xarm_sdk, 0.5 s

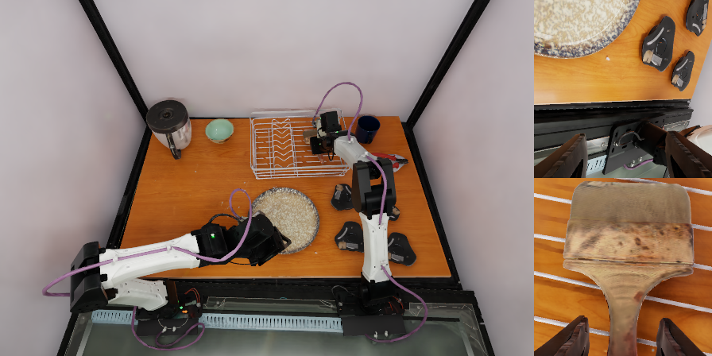R 576 -208 55, 57 11 -81, 18 -98 -1, 35. L 121 -39 175, 22 -64 -73, 24 -69 68, 45. Camera -155 -12 967, 54 1 -84, -1 -100 -2
right.set_servo_cartesian([575.9, -208.4, 54.8, -179.0, -35.4, 9.6])
right.set_gripper_position(340)
left.set_servo_cartesian([120.9, -38.9, 175.1, 137.2, 0.1, 19.3])
left.set_gripper_position(435)

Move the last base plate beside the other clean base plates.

right.set_servo_cartesian([572.0, -209.0, 103.1, -179.0, -33.8, 9.6])
right.set_gripper_position(344)
left.set_servo_cartesian([120.9, -39.0, 171.0, 137.9, 0.2, 19.3])
left.set_gripper_position(440)
